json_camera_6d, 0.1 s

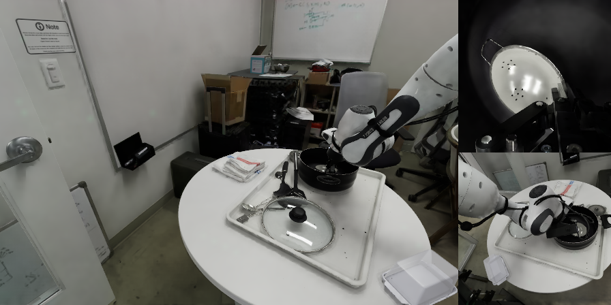R 431 92 988, -3 69 72, -36 67 -65, 6. Camera 593, -1 -89 -46
{"arm": {"position": [0.431, 0.092, 0.988], "rotation": [0.934, 0.275, -0.229, -0.357, 0.666, -0.655], "gripper": 0.006}}

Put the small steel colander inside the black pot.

{"arm": {"position": [0.431, 0.092, 0.994], "rotation": [0.928, 0.282, -0.242, -0.371, 0.669, -0.644], "gripper": 0.030}}
